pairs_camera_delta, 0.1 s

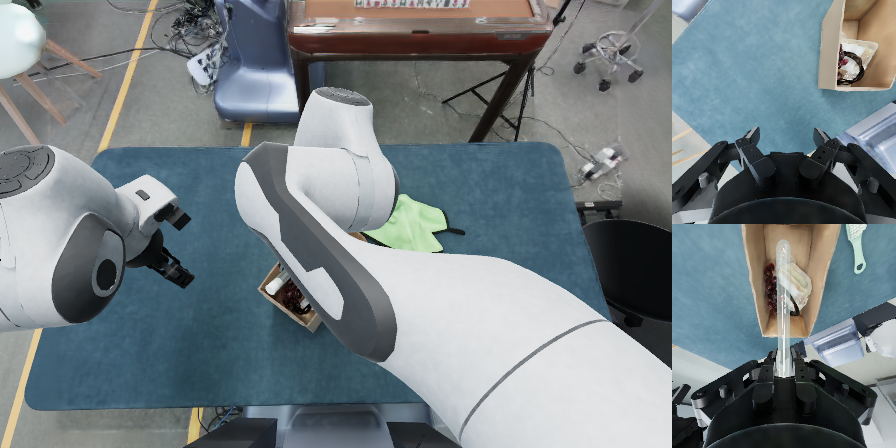R -82 78 615, -27 70 65, 83 52 -21, 19. L -303 74 617, -1 38 92, 79 57 -23, 85. Camera 869, 0 -38 -92

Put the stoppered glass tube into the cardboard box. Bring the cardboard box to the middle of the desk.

R: position x=+1 y=+4 z=+24 rotation rx=+0.2 ry=+0.2 rz=+0.5 grip=-18 | L: position x=-1 y=+1 z=-1 rotation rx=-0.1 ry=+0.0 rz=+0.0
